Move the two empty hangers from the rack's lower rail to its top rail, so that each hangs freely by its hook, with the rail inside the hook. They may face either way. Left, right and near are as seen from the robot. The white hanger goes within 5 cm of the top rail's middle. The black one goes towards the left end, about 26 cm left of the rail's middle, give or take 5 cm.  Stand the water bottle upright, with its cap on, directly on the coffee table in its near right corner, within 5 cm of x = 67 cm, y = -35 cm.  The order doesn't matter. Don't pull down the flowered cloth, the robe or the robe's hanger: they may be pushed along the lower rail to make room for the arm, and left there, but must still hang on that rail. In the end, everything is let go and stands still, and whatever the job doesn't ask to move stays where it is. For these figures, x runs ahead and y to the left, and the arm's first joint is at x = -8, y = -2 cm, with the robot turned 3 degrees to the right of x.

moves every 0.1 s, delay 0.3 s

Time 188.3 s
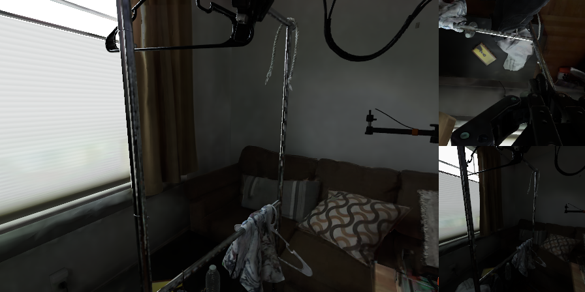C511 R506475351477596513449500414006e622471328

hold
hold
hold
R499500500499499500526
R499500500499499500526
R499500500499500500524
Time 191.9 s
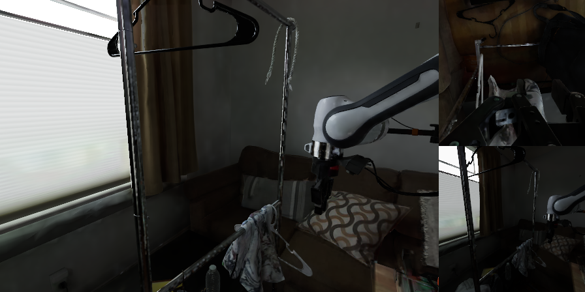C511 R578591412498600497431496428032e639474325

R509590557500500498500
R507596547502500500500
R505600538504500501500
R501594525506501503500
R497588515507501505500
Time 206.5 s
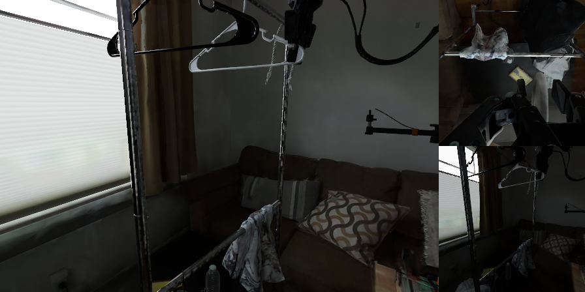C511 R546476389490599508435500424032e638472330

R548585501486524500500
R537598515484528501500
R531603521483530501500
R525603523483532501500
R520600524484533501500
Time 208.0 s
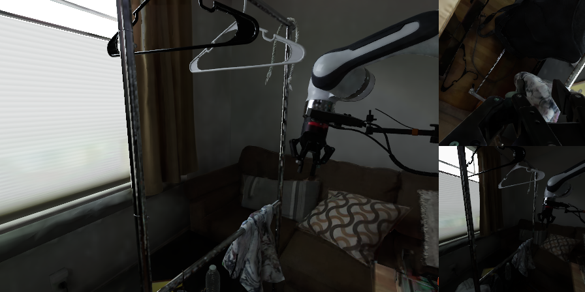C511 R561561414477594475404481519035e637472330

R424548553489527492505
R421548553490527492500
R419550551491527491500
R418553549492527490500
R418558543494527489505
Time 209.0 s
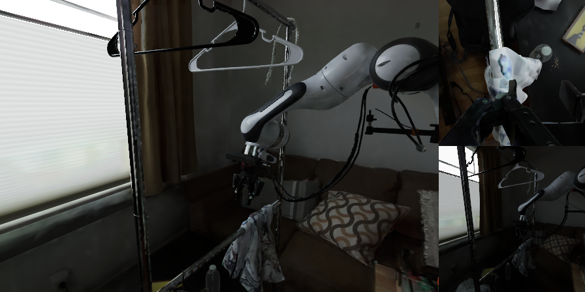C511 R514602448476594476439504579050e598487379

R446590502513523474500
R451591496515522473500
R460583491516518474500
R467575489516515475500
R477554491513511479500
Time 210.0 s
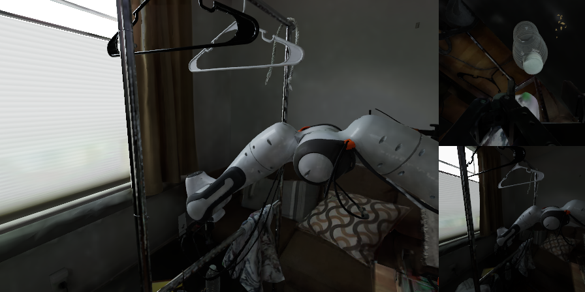C511 R488656445518598501483502599052e560531381

R498495498502501496500
R499497496502501496500
R498498495501500497500
R498500495
R499501497
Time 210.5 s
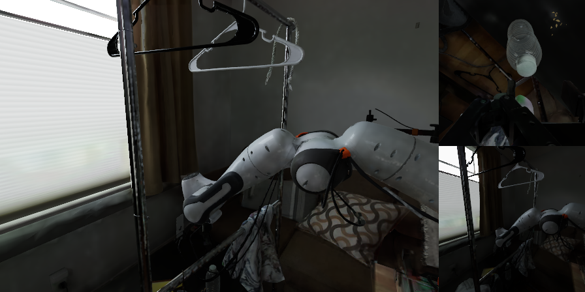C511 R488655447521598503485501599052e559535381

hold
hold
hold
hold
hold
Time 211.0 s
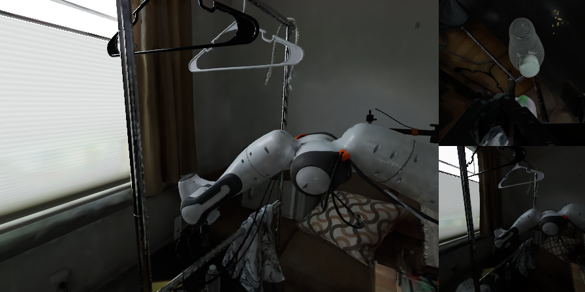C511 R487655446523597503484500599052e558537380

R502510501
R504522500
R506536501
R507547501
R504546503
R502540503
R497525503501500503500
R494513503501501503500
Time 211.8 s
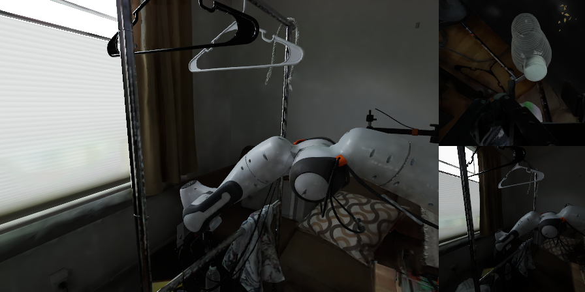C511 R491665446525597503484501599052e558541381

R492505502500501504494
R492502502500501504494
R493502501500500503492
R494503501500500503500
R495504499500500503460
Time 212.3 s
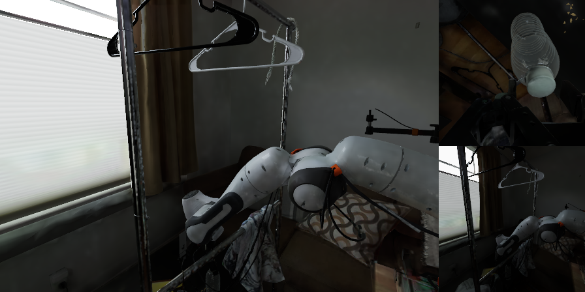C511 R492671446525597504484500599046e558546382

R496504499499501502460
R498503498499501501462
R499502498499501501469
R498493500499500501469
R495484502499500500469
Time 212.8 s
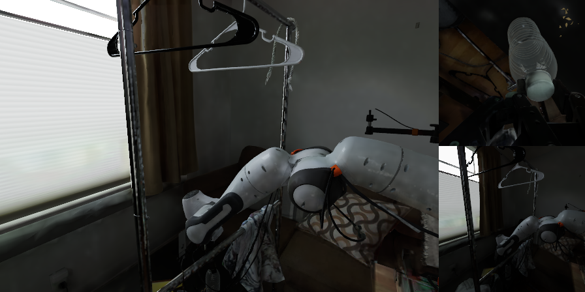C511 R490672447523597504484499599032e558546382

R494478503
R494473504
R499476501
R502481499
R505485497
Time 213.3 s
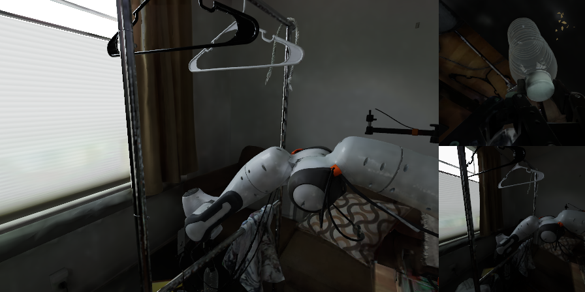C511 R488669448521598505485498599032e558546382

R506488496498499498490
R507489496498499498490
R507489496498499498490
R506490496
R506492497
R505495497
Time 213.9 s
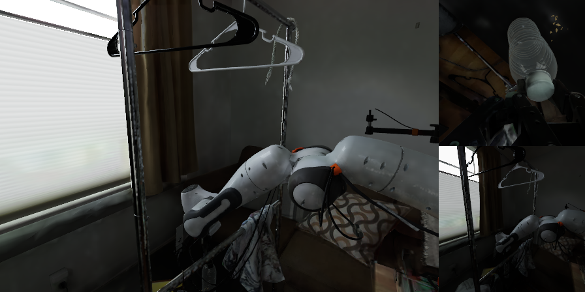C511 R487667449521598504485499599032e558545382

R504498498
R502501498
R500502499
R499502499
R498501500
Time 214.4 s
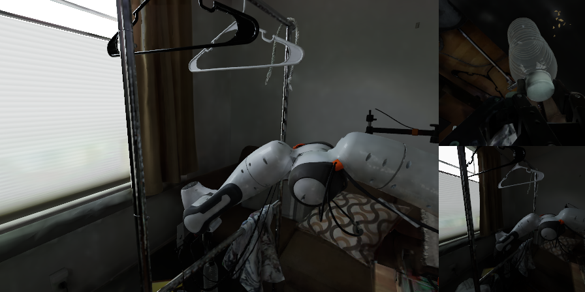C511 R489664448522597503484501599032e558543382

R497500501
R497500501
R498500502
R498500502
R498501502
R498501502
R498501502
R499501502
R499501502
hold
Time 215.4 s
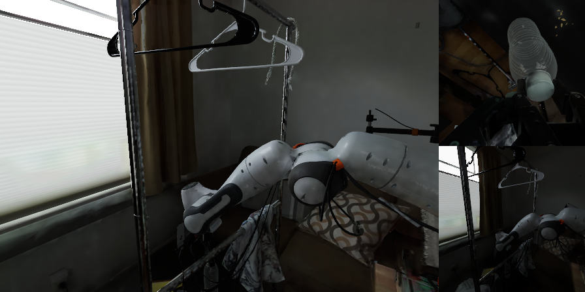C511 R489664447522597503484501599032e558543382

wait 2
R499500504501497499490
R499498507501493499490
R499495516501483500490
R499492525501474500490
R506490543501461499490
R512488557501452499490
R526491574500448499490
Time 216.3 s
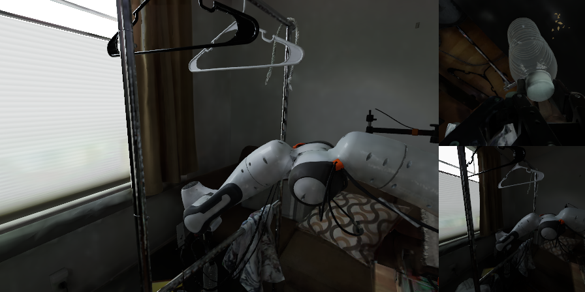C511 R488663450521598506473500596032e559543384

R536494584500447499490
R547500586499451499490
R553505584499455499490
R552509576499462499490
R549512569499468499490
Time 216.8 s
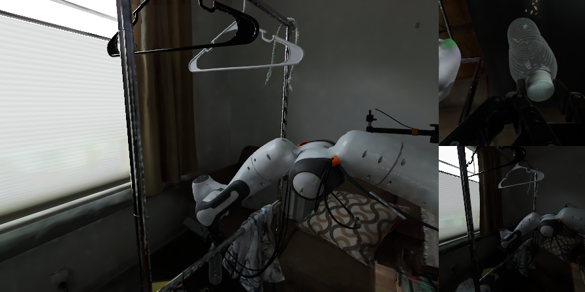C511 R496661477513597518422499563032e565543392

R540514557500475499490
R532514551500479499490
R522516540501484500490
R514517532501488500490
R507520521501492500490
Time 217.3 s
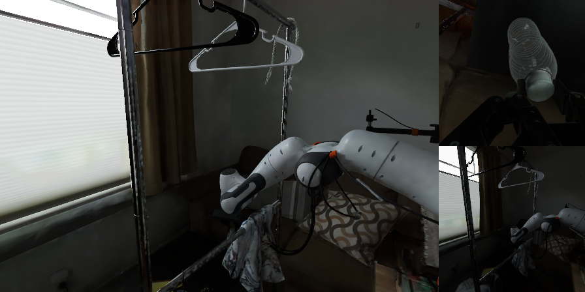C511 R517663504507598520405500530032e576546405

R501522514501494500490
R498522509501496499490
R497520506501497499490
R498515505
R500509505
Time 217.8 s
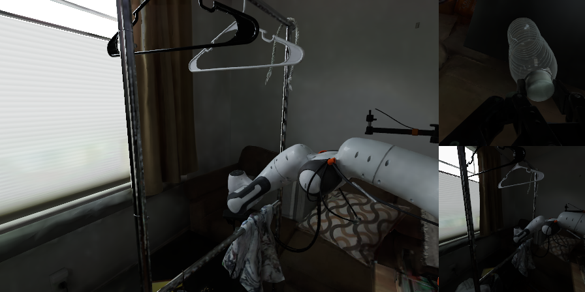C511 R521668511504598521402500521032e581554409

R501505504
R502503504
R503502503
R504503502
R503503502
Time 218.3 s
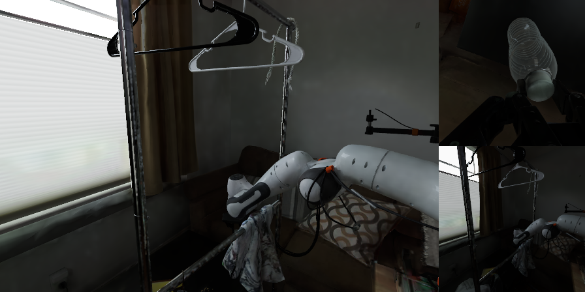C511 R520671511503597522402499521032e581559409

R502502501
hold
hold
hold
hold
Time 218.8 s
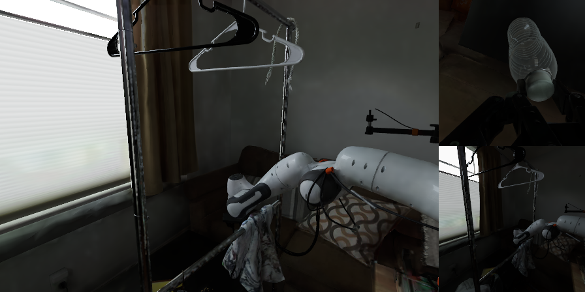C511 R521672512505597522402500520032e582560409

hold
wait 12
R500501499500500500532
R500502499500500500532
R501502499500500500532
R500500501500500501523
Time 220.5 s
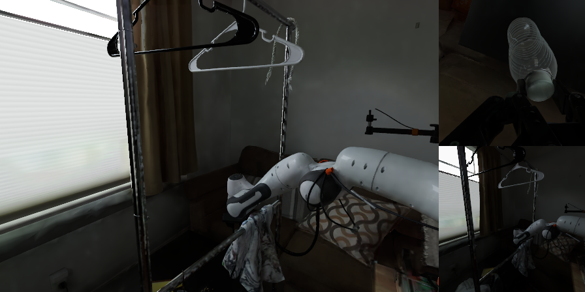C511 R520672512505597522402500519032e582561409

R499484503501500501514
R498470504501500501505
R497447500501500501514
R497427495500500500514
R499430491499500500518
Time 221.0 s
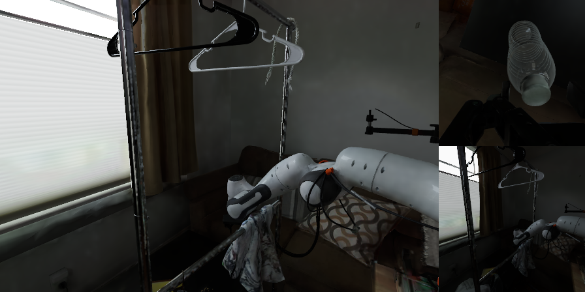C511 R520672512504597522402500519063e581558409

R501439488499500499509
R506463486498501498507
R509481487498501498500
R509493490498501498500
R509496493
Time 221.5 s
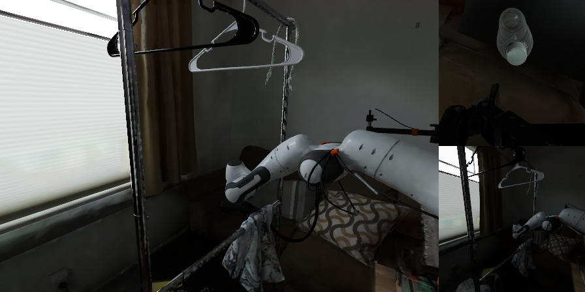C511 R517651512502597524402498519085e580544408

R506495496
R505493498
R503492499
R503494500
R502497500
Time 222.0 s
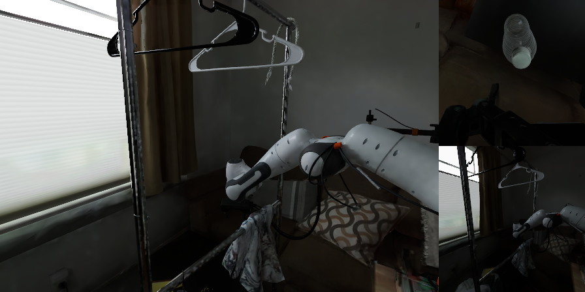C511 R518651510504598522402500519085e580539407

hold
hold
R499502500
R498501501
R498501502
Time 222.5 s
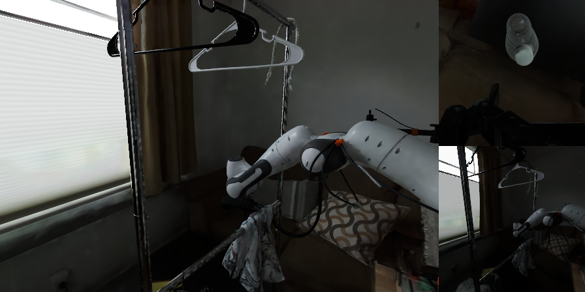C511 R520649510504598522402500519085e581537407

R499501502
R499501502
R499501502
R499501502
R498501502
R498501502
R498501502
R498501502
R498501502
R499501501
R499501501
R499502501
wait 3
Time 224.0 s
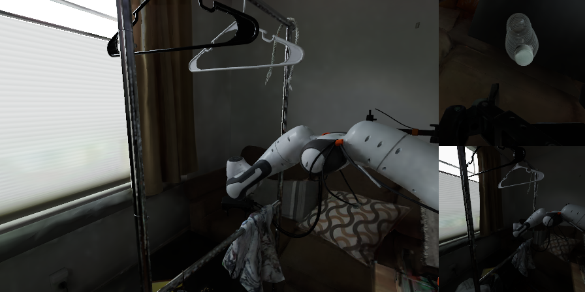C511 R519649510504597522402500520085e580537407

hold
hold
hold
hold
hold
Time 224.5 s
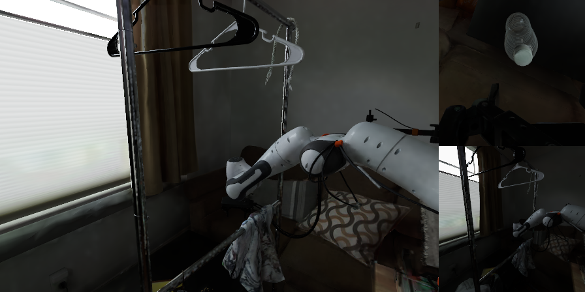C511 R519650510504597522402500520085e580538407

hold
hold
hold
hold
hold
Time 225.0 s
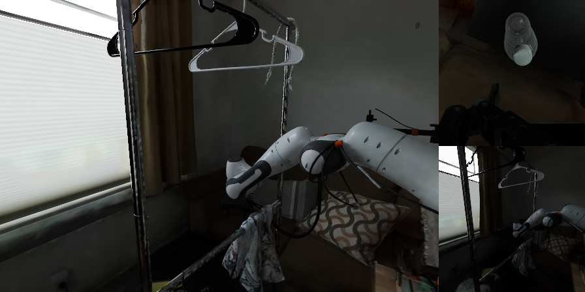C511 R519650510504597522402500520085e580538407

hold
hold
hold
hold
hold
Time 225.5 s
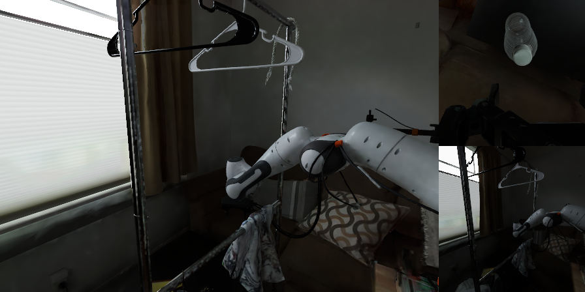C511 R519650510504597522402500520085e580538407

done
